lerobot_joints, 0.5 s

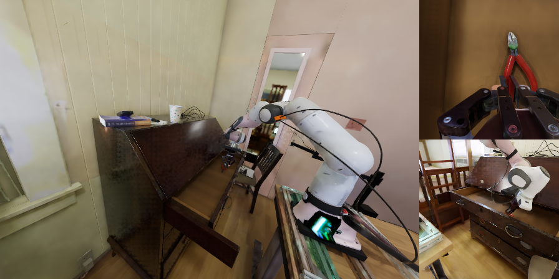R joints -29 55 -16 -88 41 114 25, 481 -336 -91, 0 52 -86, 100 -3 -2, 10. Camera 348 584 438, 32 -89 -32, -91 -39 16
{"j1.pos": -29.5, "j2.pos": 55.5, "j3.pos": -16.1, "j4.pos": -88.5, "j5.pos": 40.8, "j6.pos": 114.2, "j7.pos": 25.2, "grip.pos": 11}

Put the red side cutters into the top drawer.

{"j1.pos": -29.7, "j2.pos": 55.6, "j3.pos": -15.8, "j4.pos": -88.4, "j5.pos": 41.4, "j6.pos": 115.5, "j7.pos": 24.9, "grip.pos": 0}
